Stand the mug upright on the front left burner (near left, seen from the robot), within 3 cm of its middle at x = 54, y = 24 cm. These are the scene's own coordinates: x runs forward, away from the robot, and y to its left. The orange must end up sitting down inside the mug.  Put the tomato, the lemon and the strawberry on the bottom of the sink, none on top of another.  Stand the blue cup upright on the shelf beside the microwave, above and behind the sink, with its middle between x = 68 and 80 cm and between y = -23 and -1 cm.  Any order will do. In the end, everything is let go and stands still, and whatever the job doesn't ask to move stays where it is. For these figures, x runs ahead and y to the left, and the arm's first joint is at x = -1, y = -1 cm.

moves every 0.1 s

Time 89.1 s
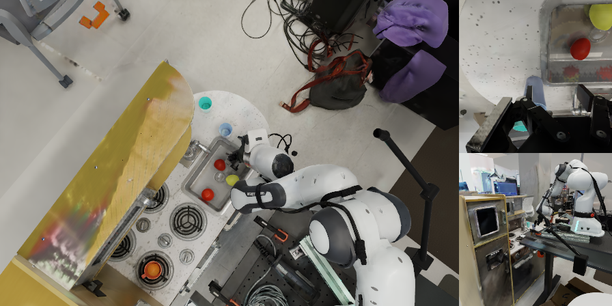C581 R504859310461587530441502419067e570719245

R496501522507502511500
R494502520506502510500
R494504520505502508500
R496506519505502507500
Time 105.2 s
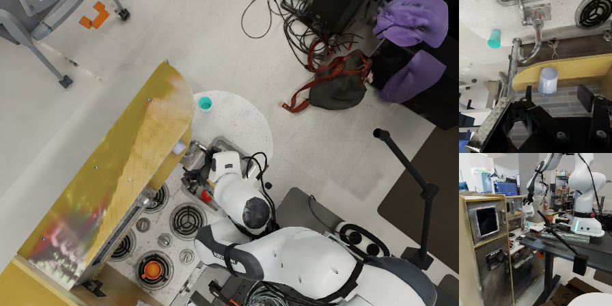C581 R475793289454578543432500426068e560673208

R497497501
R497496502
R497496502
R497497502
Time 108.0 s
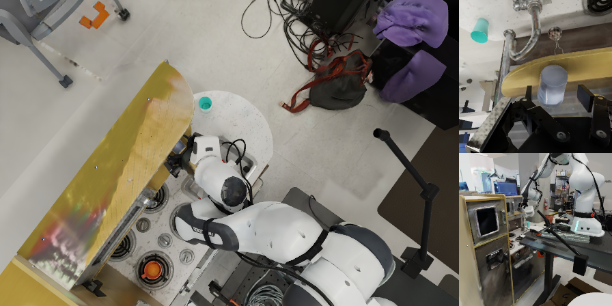C581 R460806301451576543432497427068e549689221

R494515507502498497500
R495515506502498497500
R494515505501498497500
R495514504501498498500
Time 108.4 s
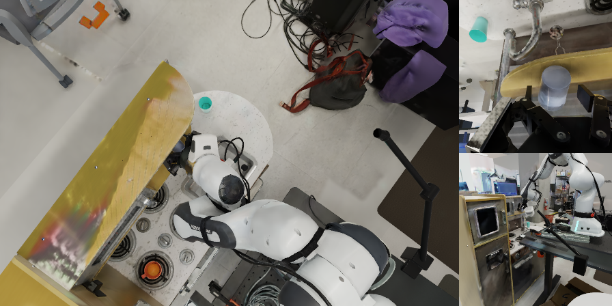C581 R459808302451576543432498427068e548690222

R496513504501498498500
R498512503501498497500
R498511502501498497500
R499510501501498497500
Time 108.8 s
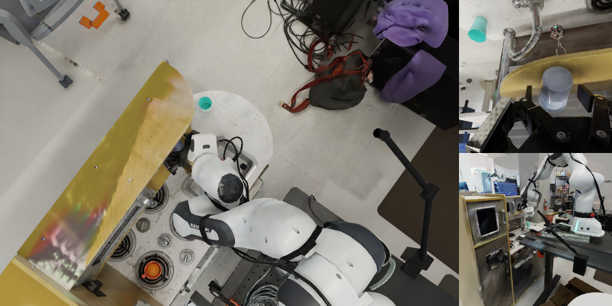C581 R458809303451576543432498427068e547692222

R499509500501498497500
R499509500501498497460
R499509500501498497460
R499508500500498498460
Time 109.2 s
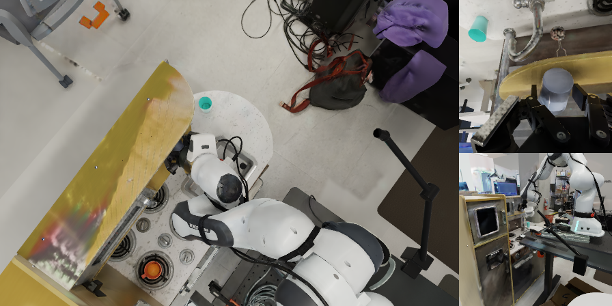C581 R458809303452576543433499426055e546692222

R500506500500499499460
R500503501500500499460
R501503500500500500460
R501503499499500500460
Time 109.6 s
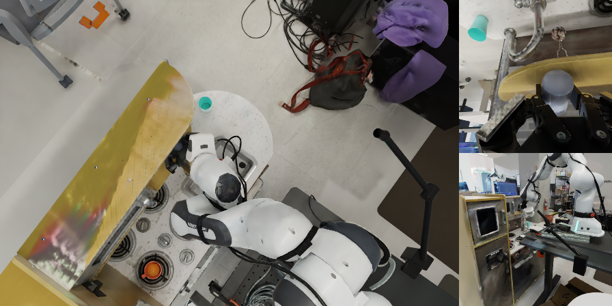C581 R458810303452576543433500425043e546693222

R501503499499500500460
R501503499
R501503499
R501503499
R501503499
R501503499
R501503499
R501503499
R501503499
R501503499
R501503499
R501503499
R501503499
R506493496
R510483493
R522477487
R534471481499501499490
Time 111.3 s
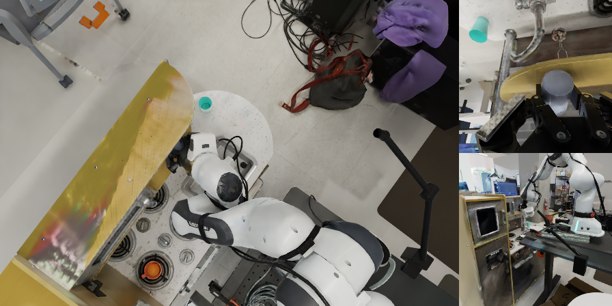C581 R458810303452577543433499426043e546692223

R534471480
R540471477
R544474475
R550477473
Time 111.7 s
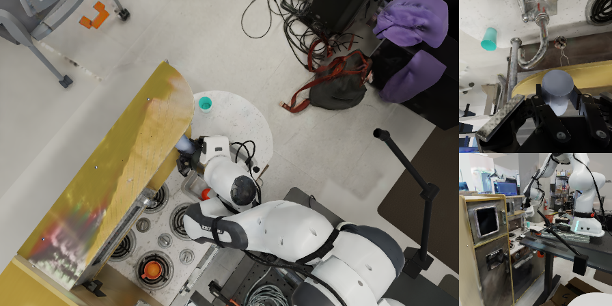C581 R469807300453578541432498427043e554686221

R542480478
R542488485501502499490
R541495491501505498490
R539498495501507499490
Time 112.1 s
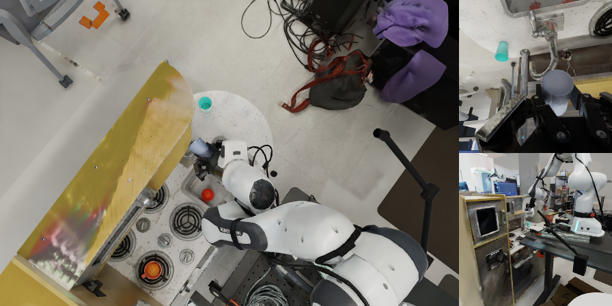C581 R480808297455580541431498428043e561683221

R537504503500512498490
R536509511499516498490
R530510515499518498490
R523513518499519499490
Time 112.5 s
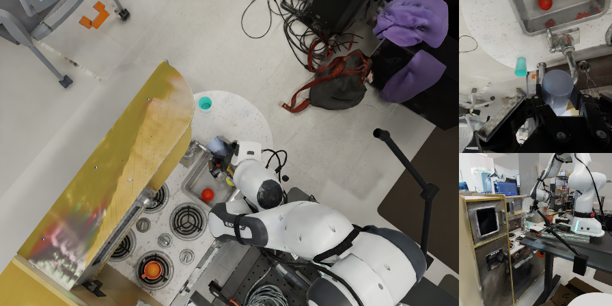C581 R493815300465583543422499438043e559684221

R519517522498520499490
R515516523499518499490
R514519525498518499490
R515522527498518499490
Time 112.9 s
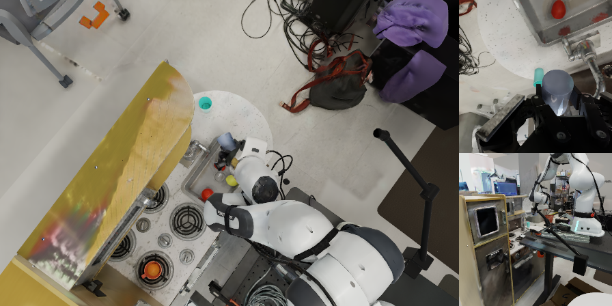C581 R500824305476586545412500452043e551688221

R516524529498519499490
R516526531501519500490
R514528531504520501490
R513529530506519502490
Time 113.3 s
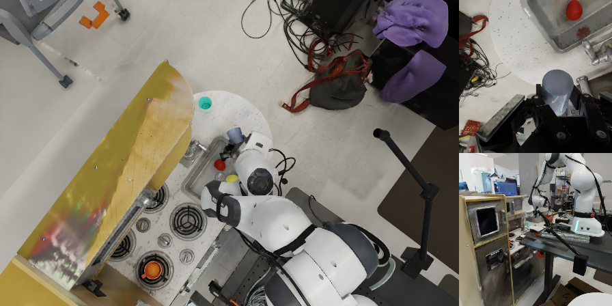C581 R507834311485588546405501468043e542696223

R513531530509521502490
R513531532511523502490
R509523527510519502490
R506523528511519502490
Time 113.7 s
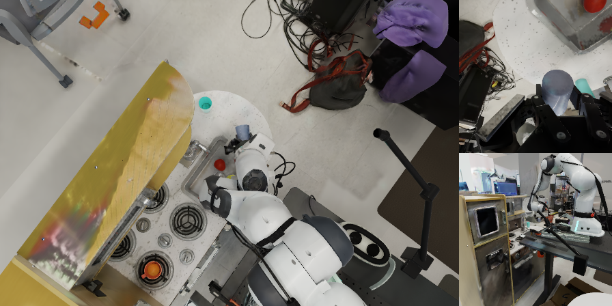C581 R512846316495586551401502487043e534709225

R506524528512520502490e460552488
R505518527511518502490e462547485
R504523526511515501490
R502527524509512502490
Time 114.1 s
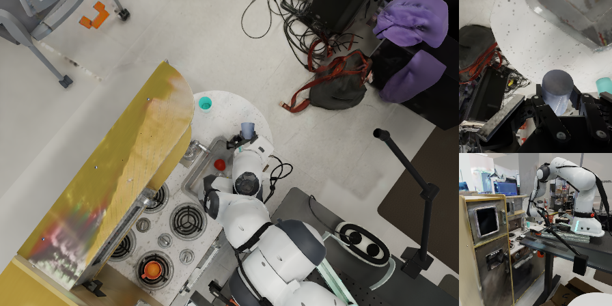C581 R516855321504582557400502503043e525722223

R500519521507509502490
R499519520506506502490
R498516518505504502490
R496514516504503503490
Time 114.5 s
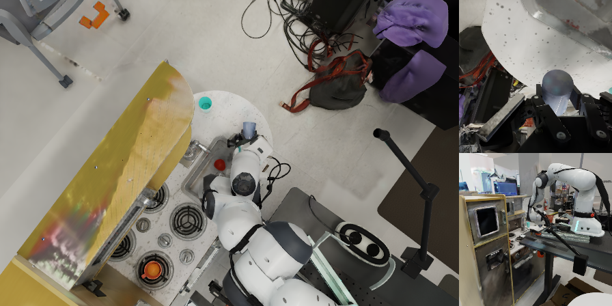C581 R517864323507581559400503508043e522734222

R496508513504502503490
R496506511503502503490
R496504511503502503490
R495502510503502503490
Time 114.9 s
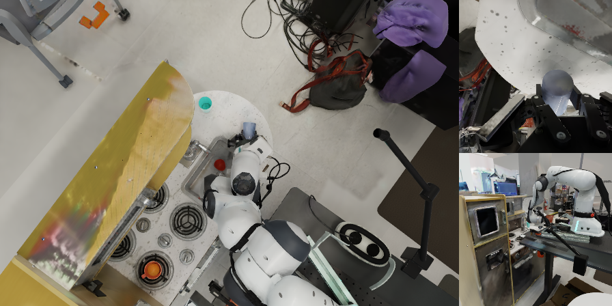C581 R517869324507580559400503508043e522739222

R495501509503502503490
R495501508503502503490
R496501508503502503490
R496501509503502503490
